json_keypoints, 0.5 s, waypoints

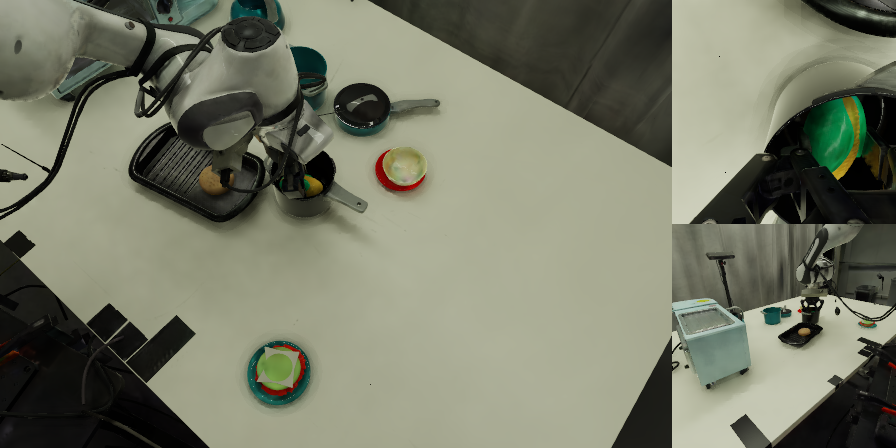R 608 -380 55, 3 -10 -99, 89 46 -1, 42. Camera 207 -657 845, 40 21 -89, 44 -90 -1
{"arm": {"points": [604.0, -368.2, 174.3, 580.6, -393.8, 55.3, 635.6, -365.4, 54.5]}}

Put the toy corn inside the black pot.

{"arm": {"points": [610.8, -372.5, 172.3, 606.6, -388.3, 53.0, 625.9, -378.1, 52.9]}}
